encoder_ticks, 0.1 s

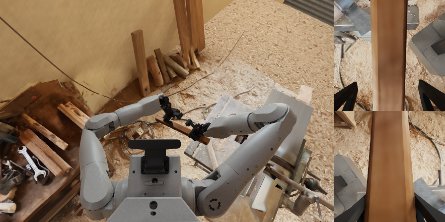R joints 58 -136 -12 118 -93 -5 -3, 459 -236 136, 28 37 -89, 79 -61 -1, 52. L joints 68 21 -89 -77 17 10 69, 542 -127 147, -32 -43 -84, -79 61 0, 75. Camera -95 -22 1397, 50 -3 -86, -2 -100 3
2713,503,1911,3392,994,1996,2015,52,2823,2289,1035,1177,2245,2167,2835,75

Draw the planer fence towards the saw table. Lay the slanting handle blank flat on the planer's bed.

2712,504,1910,3393,1000,2003,2013,11,2825,2290,1033,1175,2244,2175,2837,76
